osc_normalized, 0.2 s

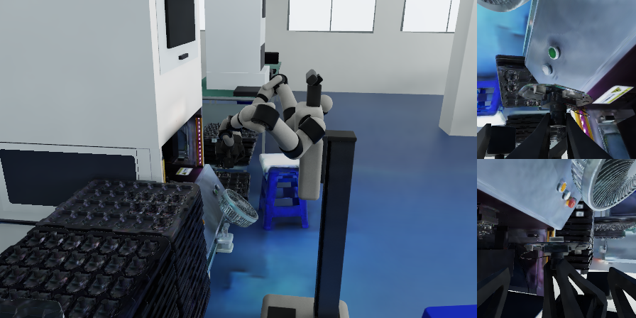R 367 -9 116, 26 82 -51, -96 29 -4, 88. L 378 20 112, 28 -40 -87, 93 33 15, 13. Camera 66 1790 782, 13 -93 -34, -99 -13 0

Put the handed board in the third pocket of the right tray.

[0.009, 0.027, -0.022, 0.000, 0.000, 0.000, -0.99, -0.003, -0.001, -0.005, -0.001, 0.011, 0.001, 1.00]
